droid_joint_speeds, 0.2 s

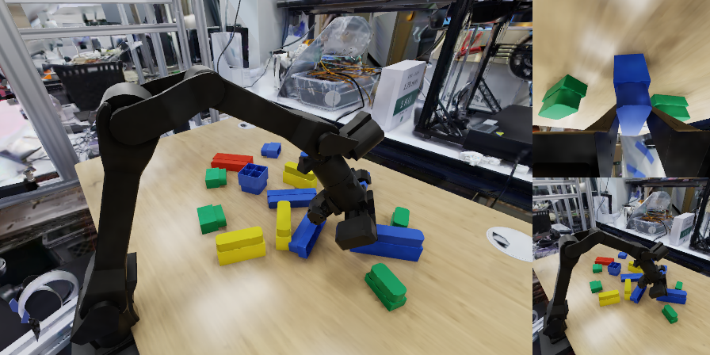R joints -8 114 83 -30 21 -144, 465 -130 52, 39 -42 -82, 76 65 3, 28. Camera 110 -314 414, 44 71 -55, 84 -55 -4

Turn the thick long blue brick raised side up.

[0.00, -0.02, 0.01, -0.02, 0.01, 0.00, 0.67]
